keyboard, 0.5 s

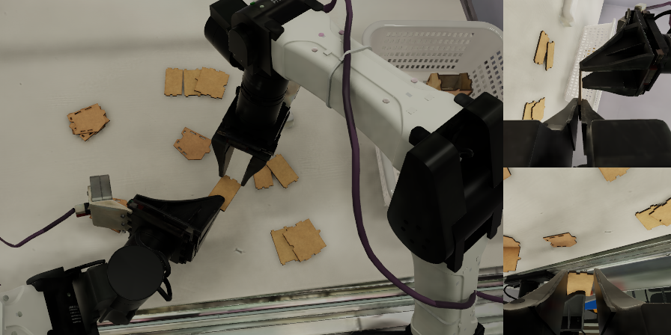R 30 611 236, -10 97 -24, 92 -1 -39, 30. L -3 605 186, 43 29 86, 11 -96 27, 2. Camera 719, 8 93 37, 100 -9 0

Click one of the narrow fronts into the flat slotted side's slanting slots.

R> d1 f1 w2 z17 L> d3 r1 s1 e1 l1 x2
